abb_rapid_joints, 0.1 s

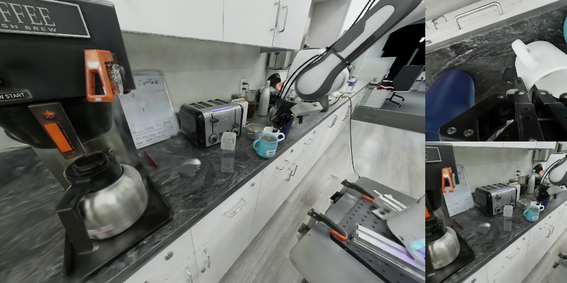R joints 3 -1 -3 -147 -3 159 11, 500 -4 75, 21 -3 -98, 16 99 0, 7. Camera 130 583 368, 75 -45 -49, -52 -85 -2
MoveAbsJ [2.6,-0.6,-2.6,-147.2,-2.7,158.7,10.7], vmax, fine, tool0;
g_MoveTo 6.8;

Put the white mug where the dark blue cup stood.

MoveAbsJ [2.7,0.0,-2.8,-146.5,-3.6,158.6,11.5], vmax, fine, tool0;
g_MoveTo 0.0;
